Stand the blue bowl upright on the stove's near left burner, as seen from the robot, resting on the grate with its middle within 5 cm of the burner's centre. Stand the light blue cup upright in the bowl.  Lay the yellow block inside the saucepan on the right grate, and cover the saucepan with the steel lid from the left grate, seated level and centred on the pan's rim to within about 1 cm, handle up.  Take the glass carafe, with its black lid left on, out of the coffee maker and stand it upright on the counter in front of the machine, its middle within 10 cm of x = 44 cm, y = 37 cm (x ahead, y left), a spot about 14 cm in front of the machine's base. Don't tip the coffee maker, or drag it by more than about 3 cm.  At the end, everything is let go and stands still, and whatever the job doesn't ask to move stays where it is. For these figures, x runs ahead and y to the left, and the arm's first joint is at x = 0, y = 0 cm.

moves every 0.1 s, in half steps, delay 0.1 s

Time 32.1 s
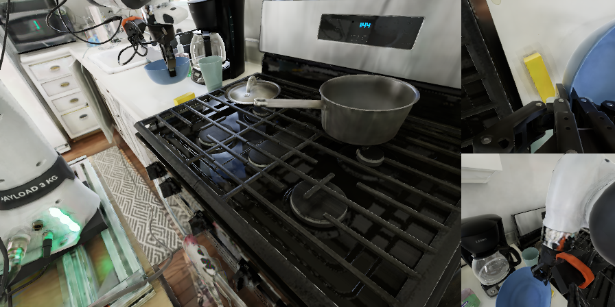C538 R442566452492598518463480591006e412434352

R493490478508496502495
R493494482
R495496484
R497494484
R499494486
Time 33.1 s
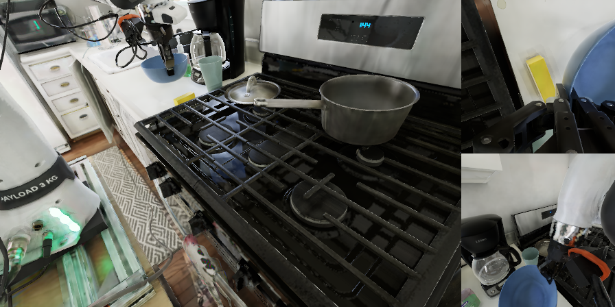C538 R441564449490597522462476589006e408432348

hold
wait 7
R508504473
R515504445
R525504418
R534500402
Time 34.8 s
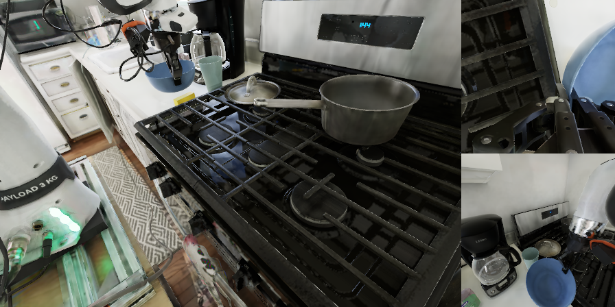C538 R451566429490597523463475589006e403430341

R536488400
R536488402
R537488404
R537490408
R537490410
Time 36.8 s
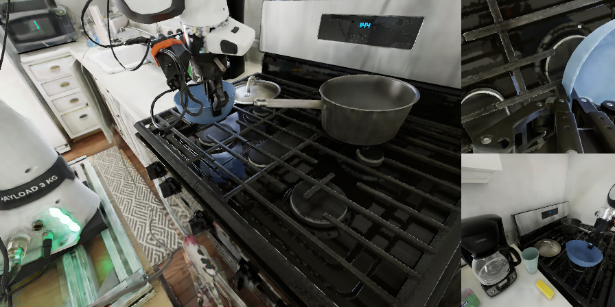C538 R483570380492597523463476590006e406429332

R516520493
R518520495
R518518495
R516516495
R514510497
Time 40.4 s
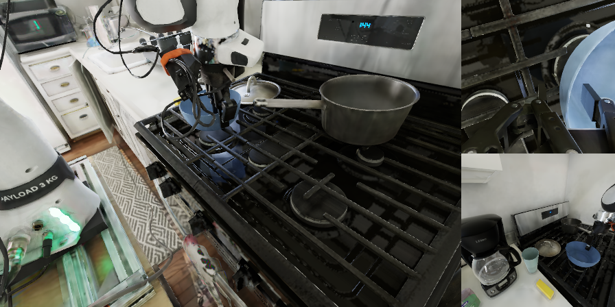C538 R485573378489597522461475589043e411430334

R506400540496504496500
R500428566494504496500
R497456582492504498500
R495476594492504500500
R498486598492504500500
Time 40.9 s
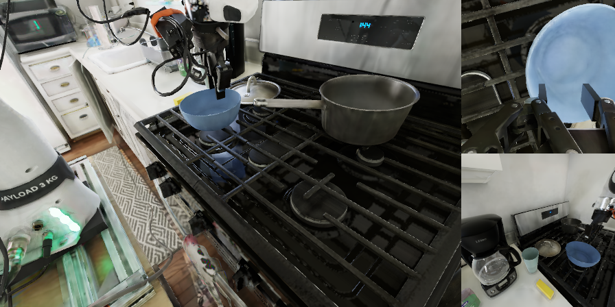C538 R485558387492597522460476589043e400429330

R502490600492502500500
R504496602490502501500
R506498606490504501500
R506502608490504503500
R506502610492504502500
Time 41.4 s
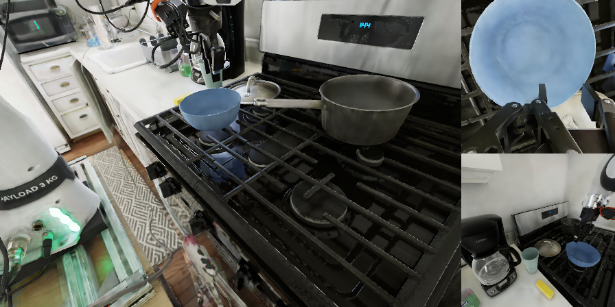C538 R482554404493598520460479589043e402429333

R506504610492504502500
R506504610492502502500
R504504612492502500500
R505504614492504500500
R505506616492504500500
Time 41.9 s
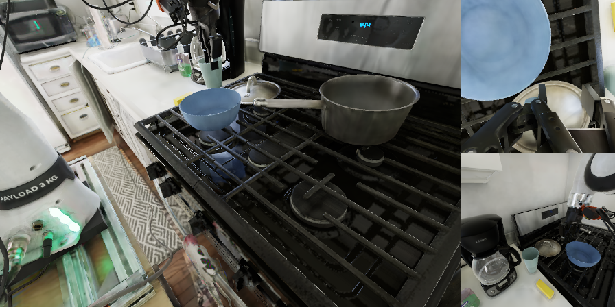C538 R480552422494598517460482590043e408430339

R505506616494504502500
R505508618494504502500
R504512612494504502500
R504514604494504502500
R505516590494504502500
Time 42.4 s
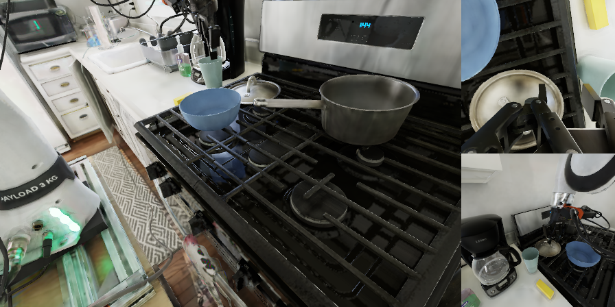C538 R479551439495599515460484590043e415433346

R506524576494504502500
R508528564
R505530556
R505528548
R505526544
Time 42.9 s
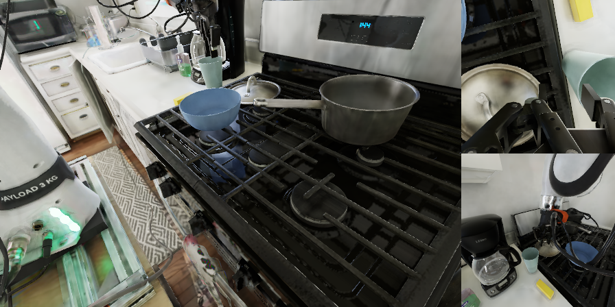C538 R479553449495599514460485591043e420435352

R504524542
R502522540
R502522540
R502522538
R504518534
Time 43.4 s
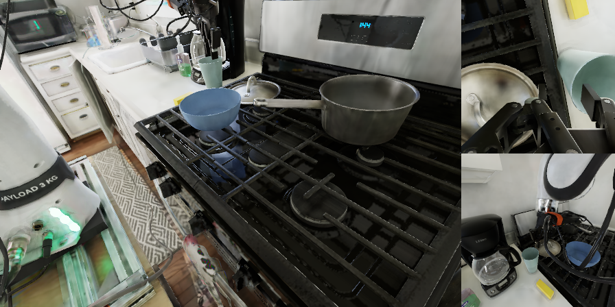C538 R479555452494599513460486591043e423437355

R504516530
R505514526
R503514524
R503514522
R503512520
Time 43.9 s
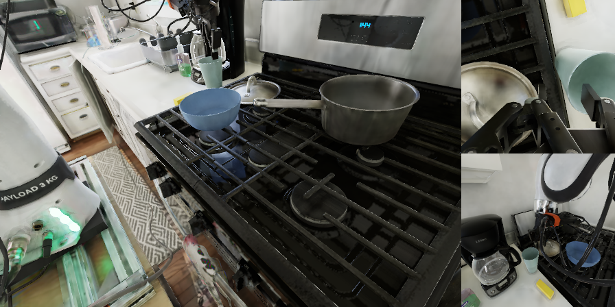C538 R479555454494599513461486591043e424438356

R503510514
R502506508
hold
hold
R500496498
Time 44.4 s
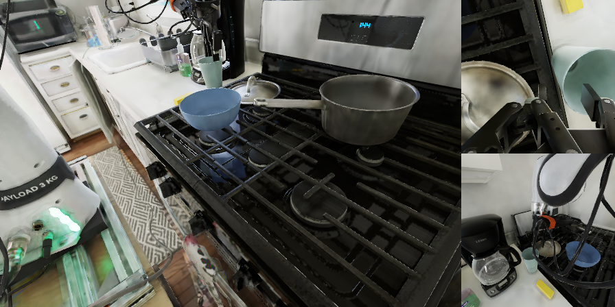C538 R479557457494599512462486591043e426440358

R498496496
R498496496
R498496496
R498496496
R498496496
R498496496
R498496496
R496526502
R494556506
R494556506
R497560512
R501558514
R505544512
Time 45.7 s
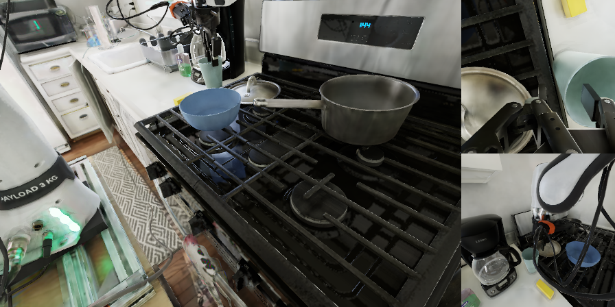C538 R478562457493599511461487591043e427441360

R507530510
R506520508
R508514508
R508512508504500496460
R506512508504500496460
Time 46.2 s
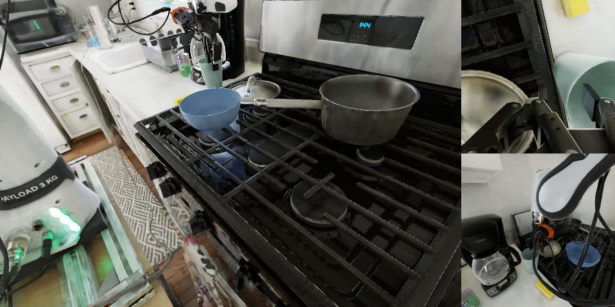C538 R478565458493599511461487591041e429442361

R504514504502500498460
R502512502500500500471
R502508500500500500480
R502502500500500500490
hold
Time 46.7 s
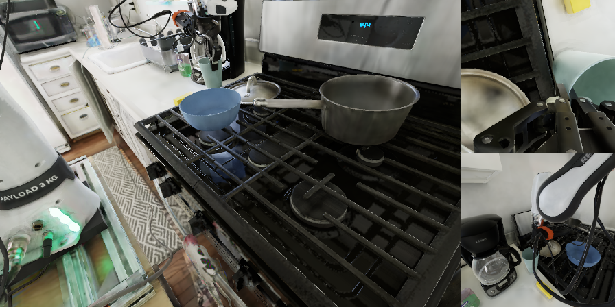C538 R478567458494599512461486591004e429442362

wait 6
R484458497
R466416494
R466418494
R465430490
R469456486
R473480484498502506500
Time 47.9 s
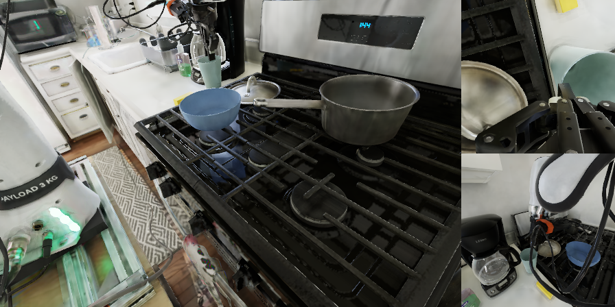C538 R477558460497599514460486591001e425440359

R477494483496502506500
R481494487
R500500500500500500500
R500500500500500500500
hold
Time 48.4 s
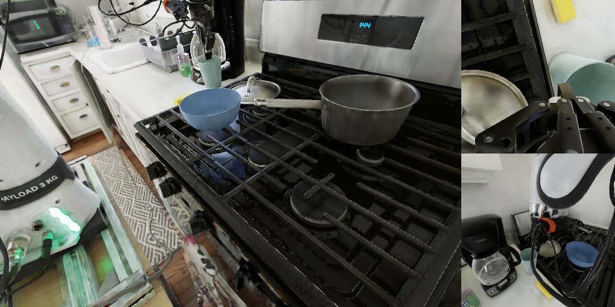C538 R474557458495599512461487591001e424439358

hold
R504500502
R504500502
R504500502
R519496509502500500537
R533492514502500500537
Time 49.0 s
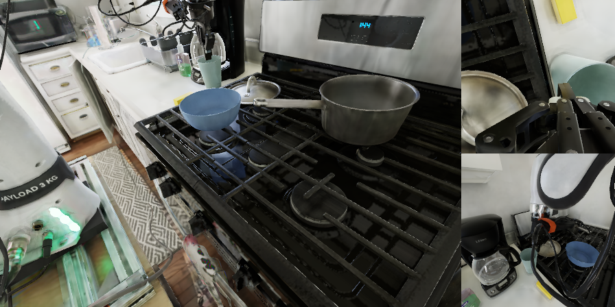C538 R474558458495599512461487591002e424439358

R531492514502500500539
R525496515502498500530
R515500513500498502521
R509504514500496502511
R507504514
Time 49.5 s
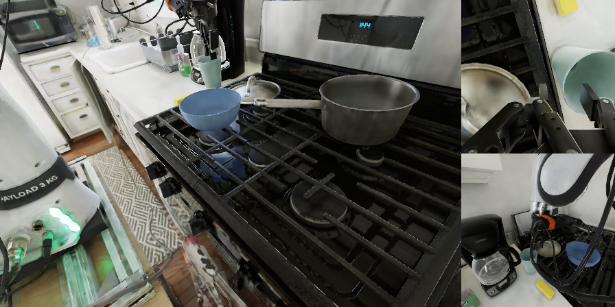C538 R477556458496599513463486592042e424439358

R507504514
R507506514
R505506510
R504506508
R502502504
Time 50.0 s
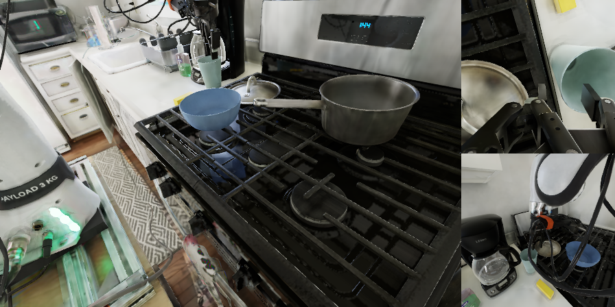C538 R478557459495599513461486591043e426440359

hold
hold
R496526500
R494556504
R494556504
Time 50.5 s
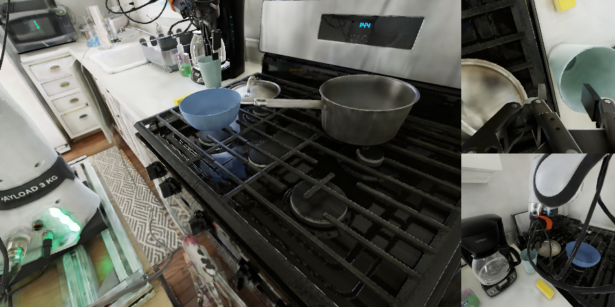C538 R478558460494599513461486591043e427441360

R496556508
R501548510
R503530510504500494500
R504518508504500494500
R504508506502500492500
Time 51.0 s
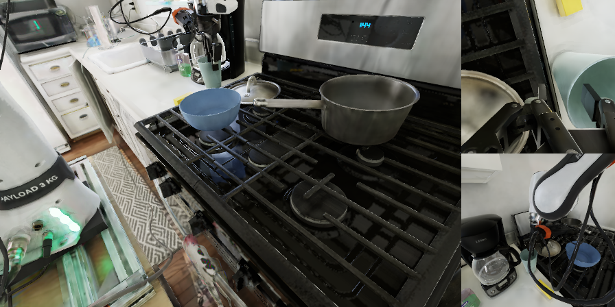C538 R477567460491599512461486591043e430443363

R504502506502500492500
R506502506502500492460
R506502506504502492460
R506502504502502494460
R502504498502502496470
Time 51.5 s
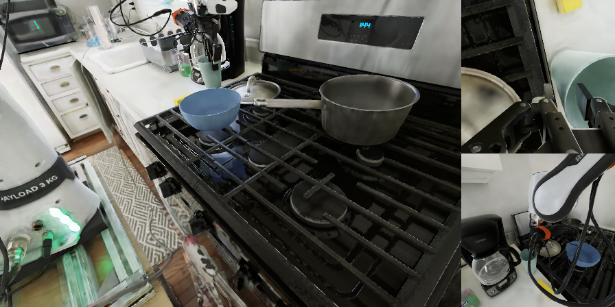C538 R477567461493599513460486591025e430443363

R500504496500502498480
R498504494500502500490
R498502496
R498502496
R498502496
